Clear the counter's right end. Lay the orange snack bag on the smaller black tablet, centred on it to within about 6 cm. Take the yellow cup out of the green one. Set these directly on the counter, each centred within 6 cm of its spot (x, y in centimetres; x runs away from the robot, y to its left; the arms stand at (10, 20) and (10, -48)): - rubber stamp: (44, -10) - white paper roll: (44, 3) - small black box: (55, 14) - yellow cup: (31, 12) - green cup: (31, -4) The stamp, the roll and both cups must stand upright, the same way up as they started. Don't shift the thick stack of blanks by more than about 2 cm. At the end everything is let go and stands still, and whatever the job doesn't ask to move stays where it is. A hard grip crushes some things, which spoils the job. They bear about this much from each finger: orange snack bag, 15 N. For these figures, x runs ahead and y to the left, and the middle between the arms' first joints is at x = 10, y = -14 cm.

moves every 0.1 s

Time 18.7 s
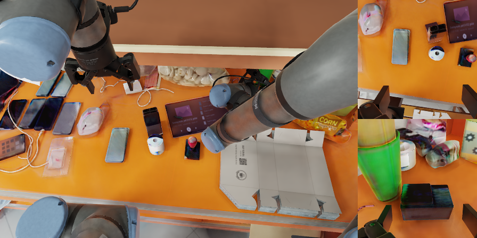C552 R582684426570550551559500419087 L455607357499599517600500505088

R520514514
R515510511
R507505505500500499460
R504503503500500499460
R501500500500500500460
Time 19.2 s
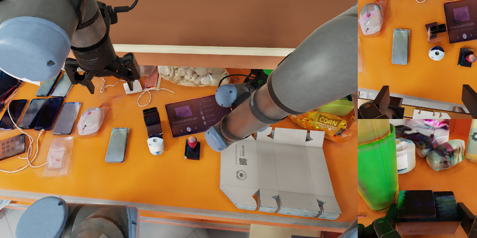C552 R586688429570550551559500419076 L455607357499599517600500505088

R500501500500500500460
R500501500500500500460
R501501500500500500460
hold
hold
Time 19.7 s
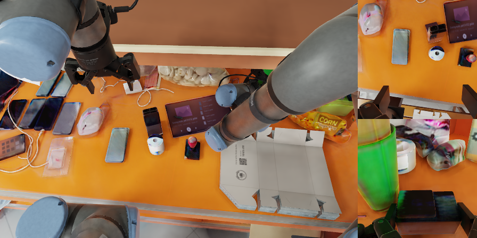C552 R586688429570550551559500419076 L455607357499599517600500505088

R494494494
R488487488500499500490
R471478477500497500490
R460476471500495500490
R446475464500494501490
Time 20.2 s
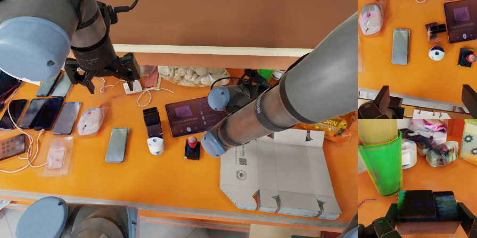C552 R576681420568550553562499422076 L455607357499599517600500505088

R442477462500494501490
R439479460500494501490
R439480460500493500490
R439481460500494501490
R438480460500495501490
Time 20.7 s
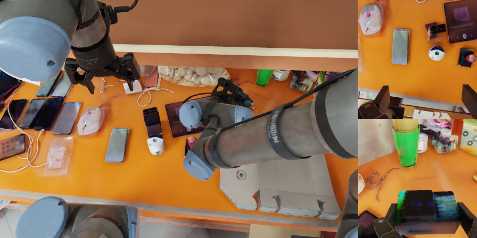C552 R548672402562551559569499428076 L455607357499599517600500505088

R438480461499497502490
R437479461499497502490
R438478462498499503490
R438477462498501503490
R437478463497503504490
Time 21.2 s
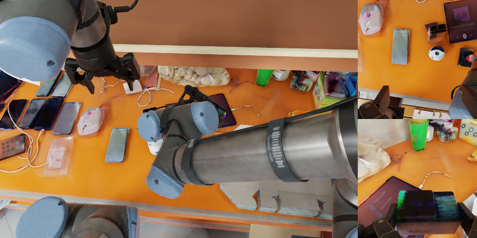C552 R520663385560555559570499429076 L455607357499599517600500505088

R436481464497504504490
R434487467498505503490
R432490469499506502490
R431495472500507501490
R431498473500507500490
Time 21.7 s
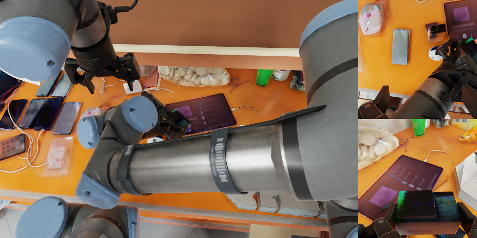C552 R490658371563558552563500423076 L455607357499599517600500505088

R431502476501507499490
R431504477501506499490
R432506483501506499490
R433507487501506499490
R440510498501504498490
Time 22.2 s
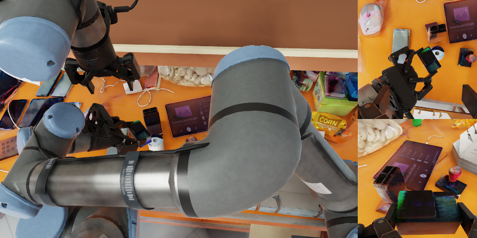C552 R459660363569556546555500417076 L455607357499599517600500505088

R447511506501502498490
R461512520501499498490
R470512529
R483515546502496498490
R489516556502494498490
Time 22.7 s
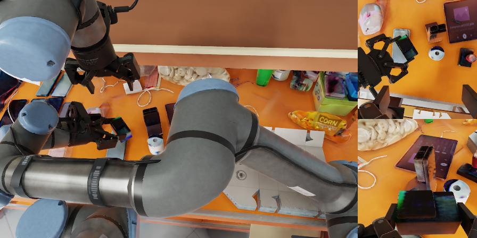C552 R444666375570553548557500418076 L455607357499599517600500505088

R499518568502491498490
R502519571501490499490
R505519565501491499490
R504519556501493498490
R503518537501495499490
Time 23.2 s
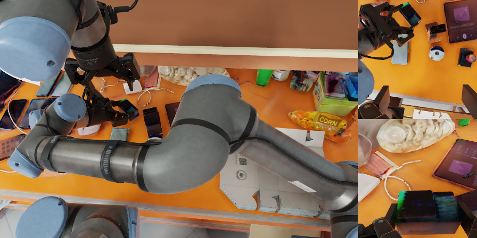C552 R445675403564550558567500426076 L455607357499599517600500505088

R502517524501497499490
R501521509
R500526504
R499525501
R500520500
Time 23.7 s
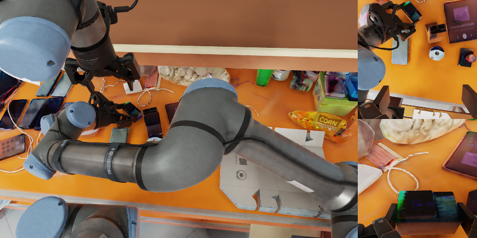C552 R446685407564550559568500427076 L455607357499599517600500505088

R500510500
R500504500
R499500501500500500514
R499500501500500501512
R499500501500500501512
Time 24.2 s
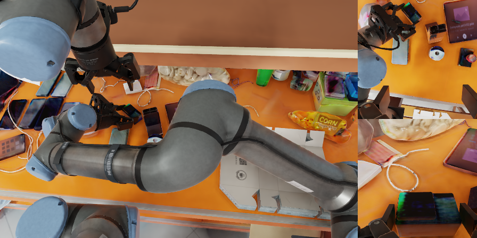C552 R446687407563550559568500427084 L455607357499599517600500505088

R500500500500500500506
R500498500
hold
hold
hold
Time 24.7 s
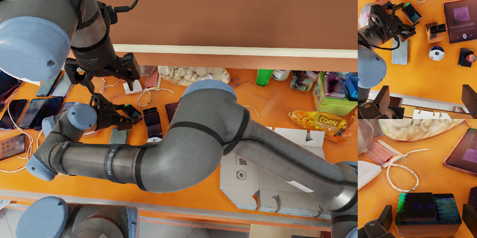C552 R446687407564550559568500427087 L455607357499599517600500505088

R495492495
R490484490
R485477486
R485477486
R493474481
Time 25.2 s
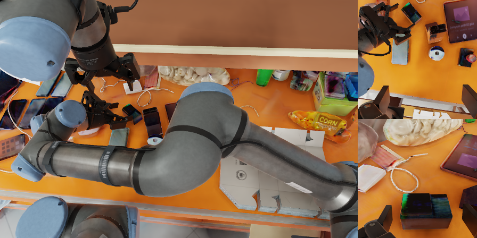C552 R441679403564550559568500427087 L455607357499599517600500505088

R500472476500499500500
R511463465501498499500
R517455459
R522455457502498499500
R523459461
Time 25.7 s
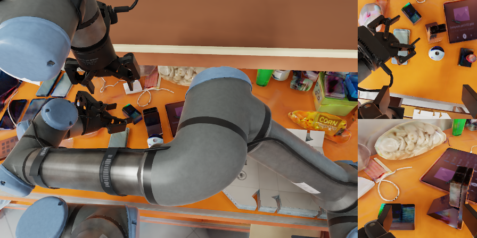C552 R447662387563548561570500429087 L455607357499599517600500505088

R529469470501498499500
R535474478501498499500
R548484489502498499500
R556489496502498499500
R565499506502498499500
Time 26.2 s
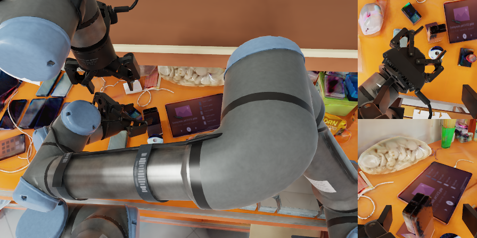C552 R467654380562545564572500431087 L455607357499599517600500505088

R568504513
R570510519501499499500
R569512522501499498500
R567515526
R566516527502500499500
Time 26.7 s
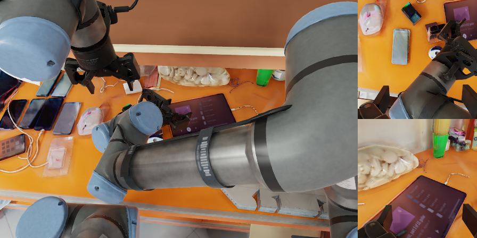C552 R499660389562542566573499432087 L455607357499599517600500505088

R566516530
R566515531502501499500
R566513535502502498500
R564512536502503498500
R563509539502504498500
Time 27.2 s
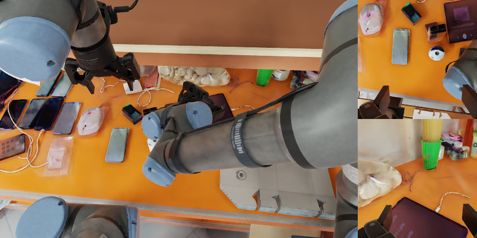C552 R529666404564539566571500430087 L455607357499599517600500505088

R562508541502505498500
R560505545502506497500
R558504548502507497500
R552501548502509497500
R547498547503510497500
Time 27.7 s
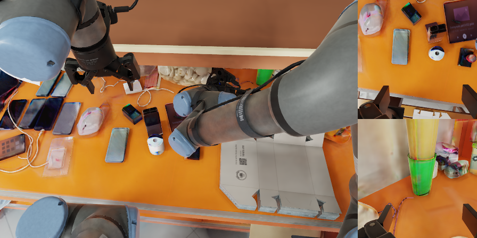C552 R555668424573534559563500423087 L455607357499599517600500505088

R534497538502508497500
R526497530502506498500
R511498515501503499500
R505499507
hold
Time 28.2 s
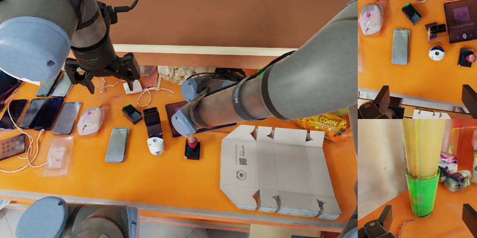C552 R564667434578531555557500418087 L455607357499599517600500505088

hold
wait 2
R506502505
R514504510
R527509518
R533511522
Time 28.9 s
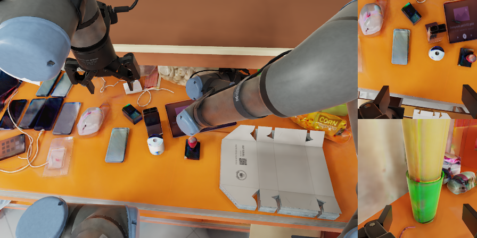C552 R569669438578531555558501418087 L455607357499599517600500505088

R537513525
R537512525
R533511522
R527508518
R518506512
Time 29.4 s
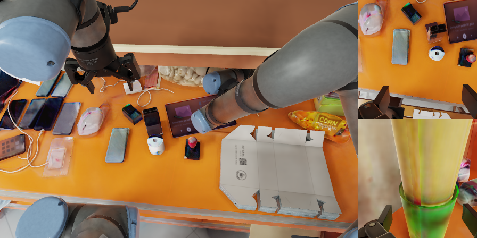C552 R583674448578531555558500418087 L455607357499599517600500505088

R513504509
R507503505499500500460
R504501502499500500460
R501501500500500500460
R501500500500500500460
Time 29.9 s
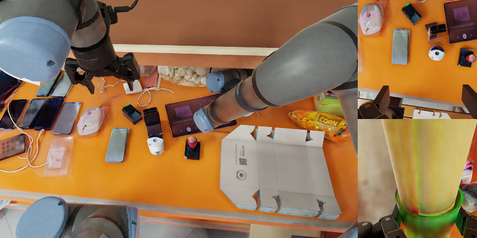C552 R586674450578531555558500418065 L455607357499599517600500505088

R501500500500500500460
R501500500500500500460
R501500500500500500460
hold
hold
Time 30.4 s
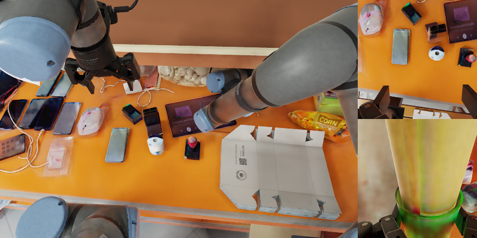C552 R586674450578531555558499418065 L455607357499599517600500505088

hold
hold
R498492498
R496484497
R488479492500498500490
R481481488500496500490
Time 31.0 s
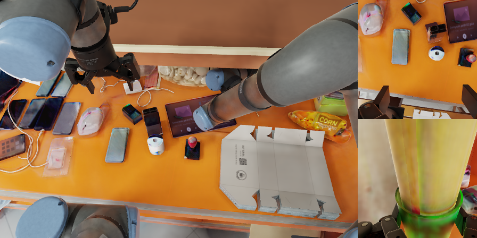C552 R584670448577531556559499419065 L455607357499599517600500505088

R471487481500493500490
R466491477500492500490
R457495469501489501490
R452496465501487501490
R448498461500486500490
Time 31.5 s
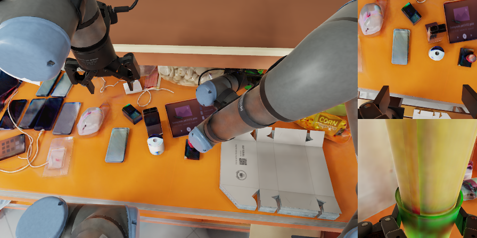C552 R567667435567531567571500429065 L455607357499599517600500505088

R448499462500486500490
R448500461500486500490
R448500461500486500490
R448500460500486500490
R448500461500486501490
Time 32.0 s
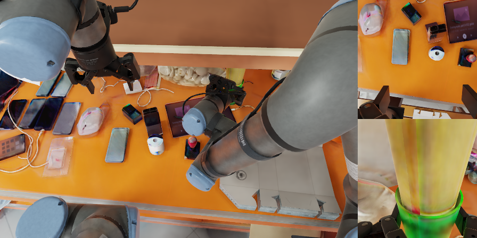C552 R543667418551531580584499446065 L455607357499599517600500505088

R448500461500485501490
R448500461500485500490
R448499460501485500490
R448498461501486500490
R448496461500486500490
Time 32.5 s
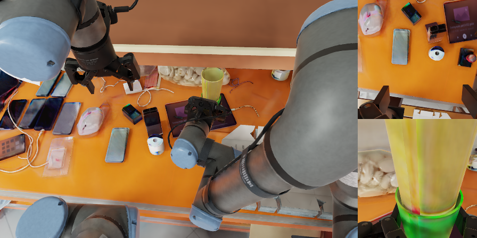C552 R519667400531531590594500467065 L455607357499599517600500505088

R448494461500486500490
R448491462500485500490
R449489463500485500490
R454484467500486500490
R459482470500487500490
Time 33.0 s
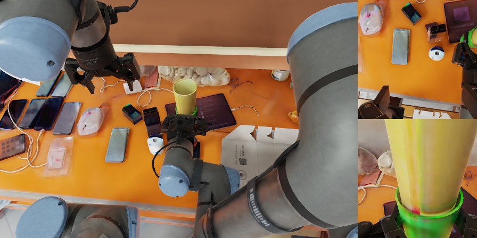C552 R497662384510531594599500489065 L455607357499599517600500505088

R466483468500487500490
R471487463500486500490
R477492453500484500490
R480496447500483501490
R486502441500482500490
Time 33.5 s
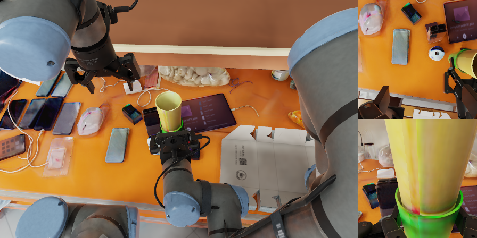C552 R486658365487531594599500513065 L455607357499599517600500505088

R490506439500482500490
R493509442500483500490
R494510446500485501490
R495511458500488501490
R497511467500491500490
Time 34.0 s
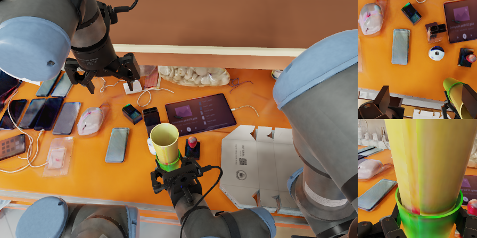C552 R483663341466531589593500536065 L455607357499599517600500505088

R498513483500495500490 L510502499499499500500
R499515491 L519504498497498500500
R499521498 L533512490495497500500
R499524499 L538519483494497500500
R499521500 L543529470494498499500
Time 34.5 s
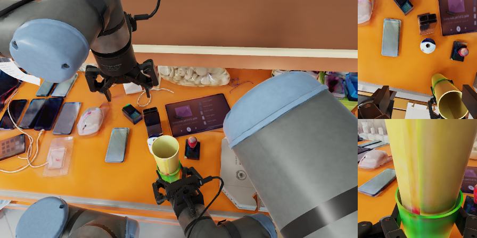C552 R482671338463531587592500539065 L466611352499599511600500509088

R499515499 L542534463494498499500
R500507500 L539536459494499499500
R500503500 L536534461495500500500
L527526470496501500500
L520520476497501500500
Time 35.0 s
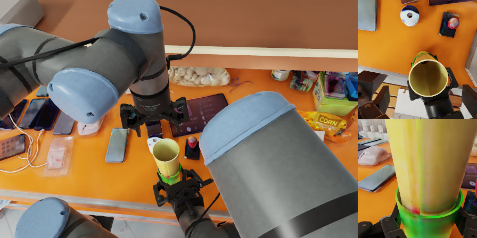C552 R482674338463531587592500539065 L482626336500600503600500509088

L509510489
L504505495
hold
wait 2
L500510500
L500519500
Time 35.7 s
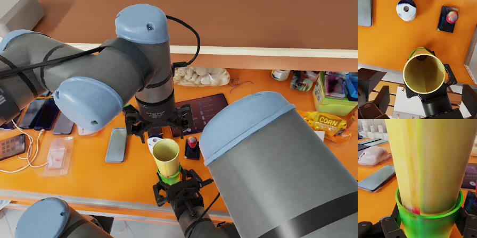C552 R482674338463531587592500539065 L484629334500600502600500509088

L500534500
L500542501
L500541501
L500534501
L500523500
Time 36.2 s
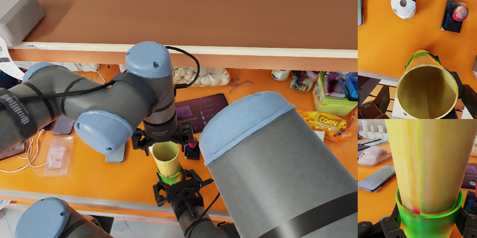C552 R482674338463531587592500539065 L484645334500600502600500509088

L500518500
L500509500500500500460
L500504500500500500460
L499500500500500500460
L499500500500500500460
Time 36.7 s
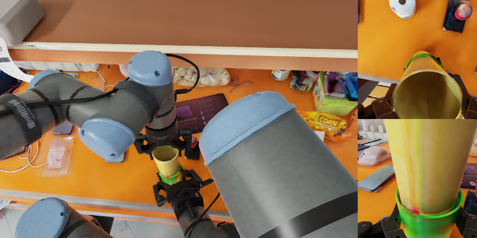C552 R482674338463531587592500539065 L484649334500600502600500509071

L499500500499500500460
L500500500500500500460
hold
hold
L500490500
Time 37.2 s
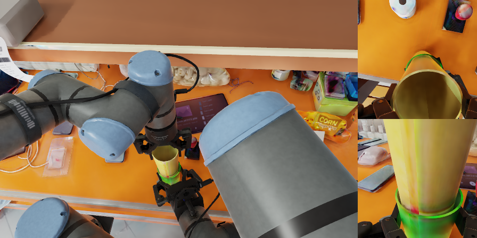C552 R482674338463531587592500539065 L484648334500600502600500509071

L500479500
L500459500
L500448500
L501437500
L501436501
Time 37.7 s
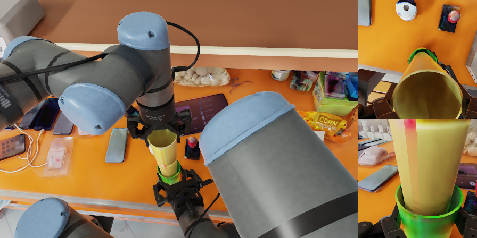C552 R482674338463531587592500539065 L484628334500600502600500509071

L500445501
L499456501
L492472501
L487479502
L472493503
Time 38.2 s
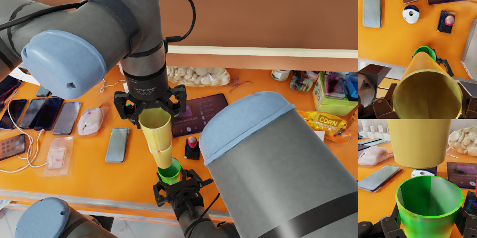C552 R482674338463531587592500539065 L480612334500600502600500509071

L463499504
L450511505
L446517506
L445528506
L448533506
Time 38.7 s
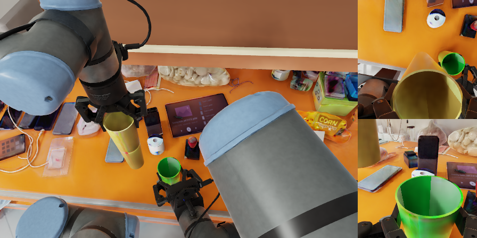C552 R482674338463531587592500539065 L458619337500600502600500509071

L455542505
L460546505
L474546503
L485542502
L496537501
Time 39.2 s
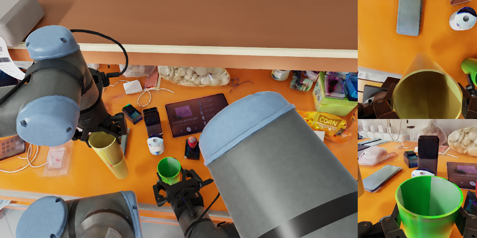C552 R482674338463531587592500539065 L444639339500600502600500509071

L498536500
R500500500500500500523 L500527500
R500500500500500500523 L500520500
R500500500500500500523 L500508501
R500500500500500500515 L500504500
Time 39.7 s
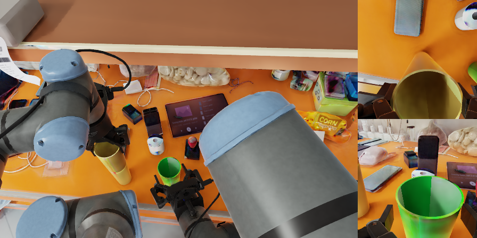C552 R482674338463531587592500539086 L444649339500600502600500509071

L500500500500500500517
L500501500499500500517
L500501500499500500517
L500500500500500500511
hold
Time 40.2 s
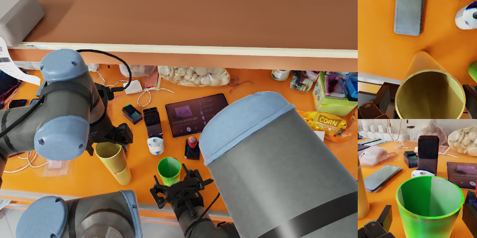C552 R482674338463531587592500539087 L444649339500600502600500509088

hold
hold
hold
R501496496 L500491500
R503493492 L500481500
R506487486 L500463500
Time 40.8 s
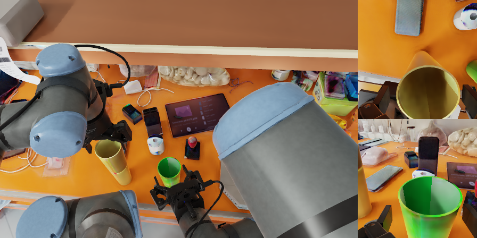C552 R483673336463531587592500539087 L444644339500600502600500509088

R508484483 L500453499
R509481481 L500445499
R509481481 L500445499
R509482485499500501500 L500455500
R510484488497500501500 L500465500
